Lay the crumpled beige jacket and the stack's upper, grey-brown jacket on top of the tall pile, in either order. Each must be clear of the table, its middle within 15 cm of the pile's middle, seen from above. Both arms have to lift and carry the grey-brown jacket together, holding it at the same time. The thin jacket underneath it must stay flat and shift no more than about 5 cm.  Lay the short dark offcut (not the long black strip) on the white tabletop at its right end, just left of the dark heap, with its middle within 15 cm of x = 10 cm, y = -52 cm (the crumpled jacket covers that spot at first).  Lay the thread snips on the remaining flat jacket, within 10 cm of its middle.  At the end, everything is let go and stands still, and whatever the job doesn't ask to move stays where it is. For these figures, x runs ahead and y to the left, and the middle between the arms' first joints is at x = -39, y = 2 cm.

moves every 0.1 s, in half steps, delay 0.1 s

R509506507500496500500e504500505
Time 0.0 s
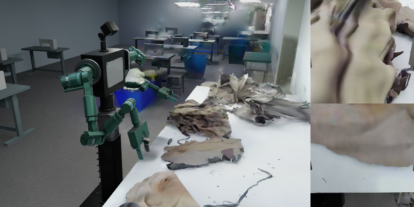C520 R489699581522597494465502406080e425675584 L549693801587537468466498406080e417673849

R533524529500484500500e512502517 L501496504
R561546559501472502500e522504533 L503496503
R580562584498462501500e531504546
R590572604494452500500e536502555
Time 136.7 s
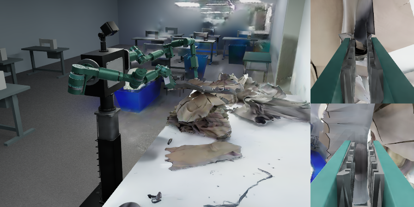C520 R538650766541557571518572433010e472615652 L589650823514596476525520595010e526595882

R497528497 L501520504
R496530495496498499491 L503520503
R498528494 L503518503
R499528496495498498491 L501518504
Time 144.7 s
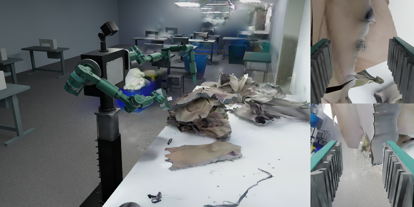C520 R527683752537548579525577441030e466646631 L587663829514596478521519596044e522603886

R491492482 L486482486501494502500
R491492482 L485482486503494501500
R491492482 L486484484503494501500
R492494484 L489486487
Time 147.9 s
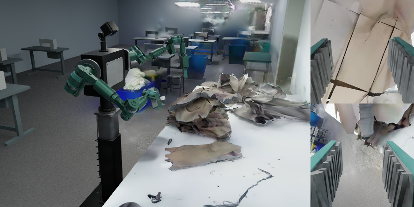C520 R514673725537548579525577441030e464644599 L562643801512598487490515598044e531585874

R497498492 L496496495
R498500494 L496496495500498500500
R498498494 L496496495
R498498494 L496496495500498500500
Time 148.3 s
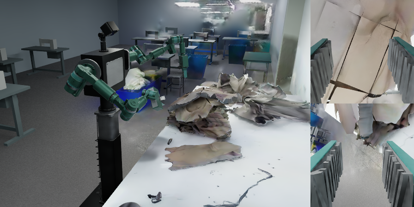C520 R514672723537548579525577441030e464644598 L561643800511599487487514598044e532584872

R499500496 L496496495
R501500496 L496498495
R499500496 L497498497500498500500
R499498496 L497498497e506508494
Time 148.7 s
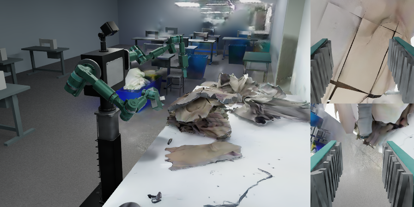C520 R513672723537548579525577441030e464644597 L560642799511599488486514598044e532583872

R499498496 L499498496e506508494
R499500496 L499498496501498502500
R499500496 L497498499
R499500496 L497498499
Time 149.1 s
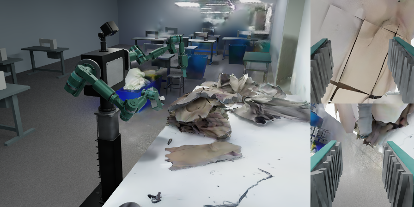C520 R513672722537548579525577441030e464644596 L559642798511599488486513598044e533583871

R499500496 L499498496
R499498496 L499498496
L497498497502498499500
R501500497 L497498497
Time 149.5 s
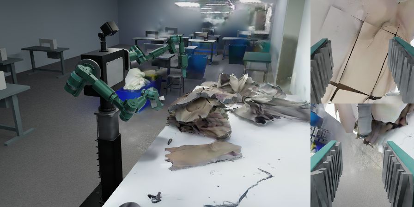C520 R513672721537549579525577441030e463644595 L559641798511599489484513598044e533583870

R501500496 Le505508496
Le504510499
hold
hold
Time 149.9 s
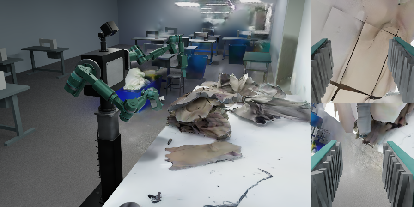C520 R513672721537549579525577441030e464642593 L558641797511599489485513598044e533584870

hold
R498502484496500499500e502488489
R494510441485500501500e504460456
R486518382472500506500e499424418
R479518331463504511500e487392390
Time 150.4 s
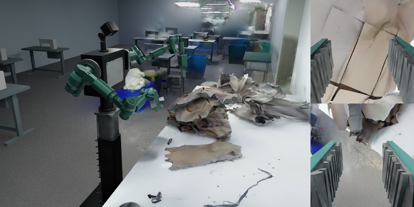C520 R511674708536558574524570433030e462633584 L558641797511599489485513598044e533584870

R468514295460510514500e465372377
R455506276461516516500e442368376
R440496281464522519500e422378387
R432490312471524519500e416398411
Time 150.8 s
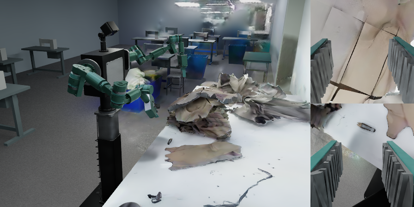C520 R501676663533580549508550414030e453610562 L558641797511599489485513598044e533584870

R437488357480520515500e424426434
R458490415489512510500e448458461
R485496469497506503500e481486488
R498500494
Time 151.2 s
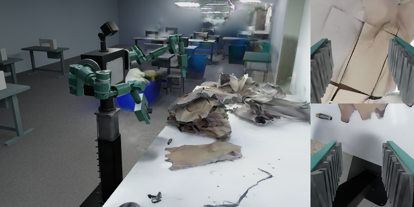C520 R491674642531588538495541409030e442598551 L558641797511599489485513598044e533584870

R500500500
hold
hold
L498502494499498503500e502498495
L495508479499494504500e509488482
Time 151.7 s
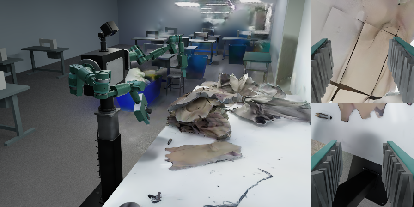C520 R491674642531587538495541409030e441597550 L559641797511599489484513598044e534583868

L491520456501490508500e516476462
L484532438503486514500e526468440
L477544423506482517500e528462418
L471556411506478517500e531460400
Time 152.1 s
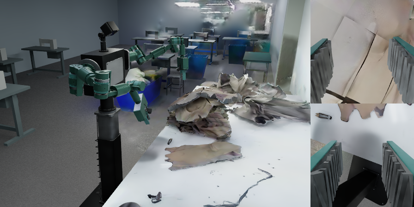C520 R491674642531587538495541409030e441597550 L555647784503600491472509596044e538577856

L466568402509472518500e528462382
L462580399512466517500e524468364
L458592398512462515500e517480354
L455604401512460511500e505490346
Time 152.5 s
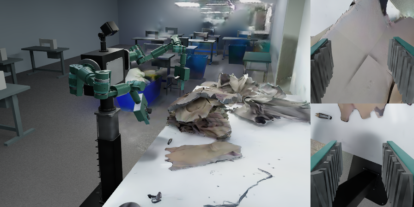C520 R491674642531587538495541409030e441597550 L548664762491600497447498585044e542571829

L456612405513458506500e495502341
L456616412513458502500e484514338
L458616417512460498500e471526345
L457614420509462495500e458534351
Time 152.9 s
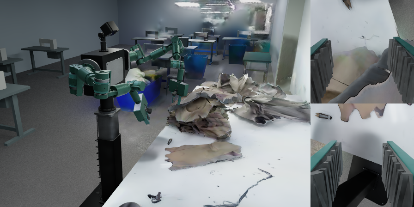C520 R491674642531587538495541409030e441597550 L538692741490599503420490559044e538574793

L460608429506464492500e451538367
L465598436503470490500e446540381
L466586440499476490500e443540399
L473572448497478491500e446538417
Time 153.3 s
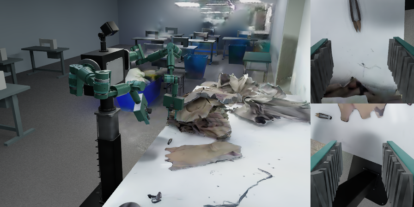C520 R491674642531587538495541409030e441597550 L531710728495600503408495540044e529581772

L474556456497484492500e455532437
L481540469498490494500e466526457
L488522483499494496500e479514476
L495508493e492504490
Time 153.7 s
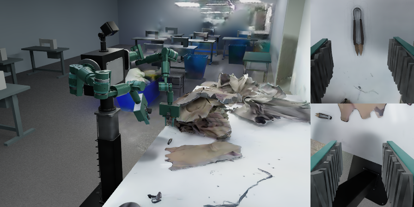C520 R491674642531587538495541409030e441597550 L527719721500600501405499531044e522587761

hold
hold
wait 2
L501512504
L503522508
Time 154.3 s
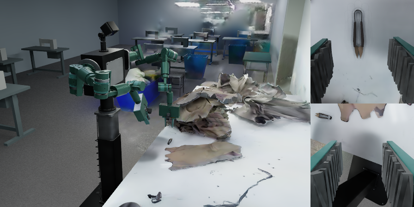C520 R491674642531587538495541409030e441597550 L527720722500600501405499530044e521588760

L503526508
L503526508
L500516506
L502516506
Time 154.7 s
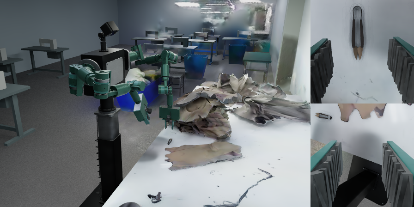C520 R491674642531587538495541409030e441597550 L528725723499600501404499529044e522592760

L504524505e512522509
L503528508e513524508
L503526509
L503526509
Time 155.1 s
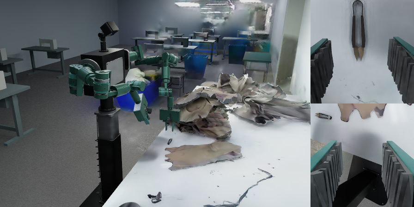C520 R491674642531587538495541409030e441597550 L528730724499600501405499530044e523596760

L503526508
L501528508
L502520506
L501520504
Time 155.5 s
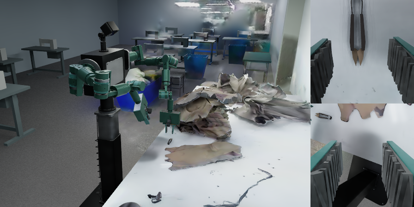C520 R491674642531587538495541409030e441597550 L528736726499600501405499530044e523601760

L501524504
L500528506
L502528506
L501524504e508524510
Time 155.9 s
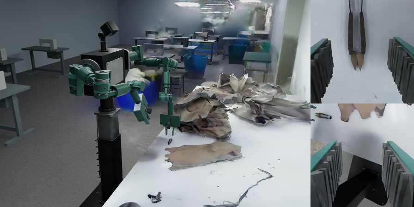C520 R491674642531587538495541409030e441597550 L529741727499600501405499530044e524605761

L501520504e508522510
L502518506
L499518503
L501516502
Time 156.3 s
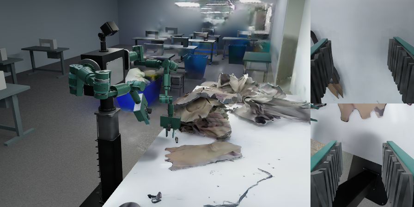C520 R491674642531587538495541409030e441597550 L529745728500600501405499530044e524609761

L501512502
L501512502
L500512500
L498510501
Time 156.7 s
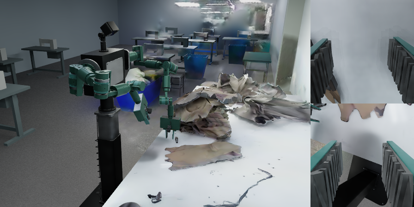C520 R491674642531587538495541409030e441597550 L529748728499600501405499530044e524612762

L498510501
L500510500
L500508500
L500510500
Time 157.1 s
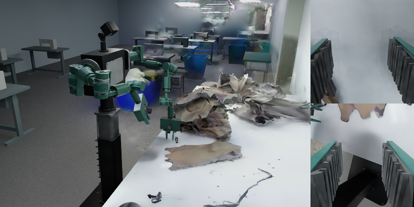C520 R491674642531587538495541409030e441597550 L530750728499600501404499529044e524615762

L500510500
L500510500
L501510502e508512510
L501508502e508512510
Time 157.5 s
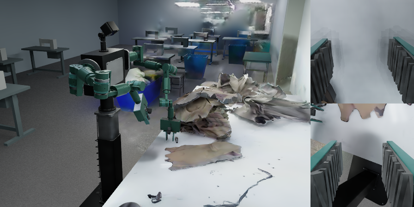C520 R491674642531587538495541409030e441597550 L530752728500600501405499530044e524617762

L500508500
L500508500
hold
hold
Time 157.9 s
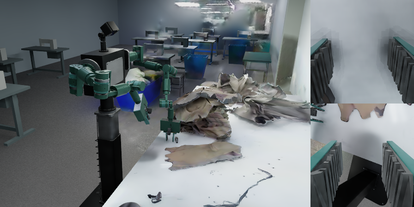C520 R491674642531587538495541409030e441597550 L530753728500600501405499530044e524618763

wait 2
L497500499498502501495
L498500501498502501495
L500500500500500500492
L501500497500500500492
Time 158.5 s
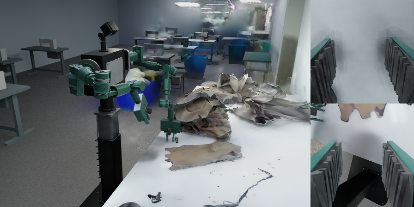C520 R491674642531587538495541409030e441597550 L530753728500600500405500530036e524618763

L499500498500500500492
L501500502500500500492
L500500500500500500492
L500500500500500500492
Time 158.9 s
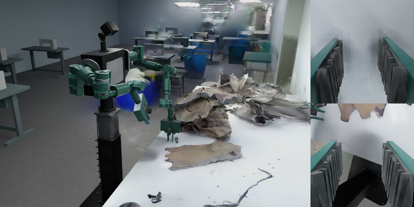C520 R491674642531587538495541409030e441597550 L530753727500600500405500531023e524618763

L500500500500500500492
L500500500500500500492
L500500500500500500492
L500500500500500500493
